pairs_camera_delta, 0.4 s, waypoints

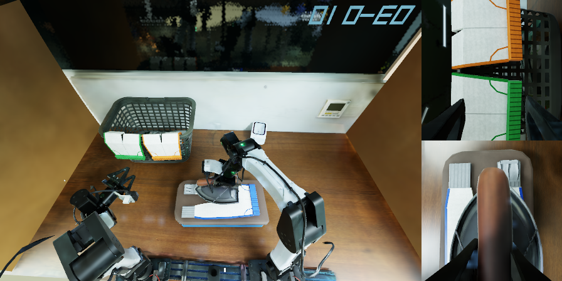R 22 171 733, -46 61 64, 2 -72 70, 29. L -343 140 756, 47 -66 59, 2 67 74, 58. Camera 862, -2 -65 -76

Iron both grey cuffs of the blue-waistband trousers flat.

R: position x=+26 y=-11 z=+17 rotation rx=+2.4 ry=-1.3 rz=-0.3 grip=-29 | L: position x=-1 y=+0 z=+0 rotation rx=-0.3 ry=-0.4 rz=+0.4 grip=-1
